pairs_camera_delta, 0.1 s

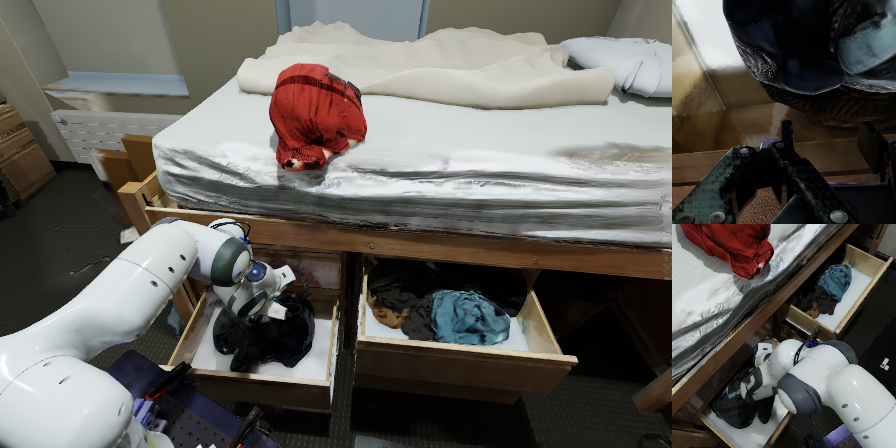R -206 297 1300, 12 46 88, -96 -17 22, 51. Camera 403, 0 -77 -64

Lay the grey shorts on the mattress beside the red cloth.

position x=-43 y=+24 z=-18 rotation rx=-6.8 ry=-3.6 rz=-1.0 grip=+28
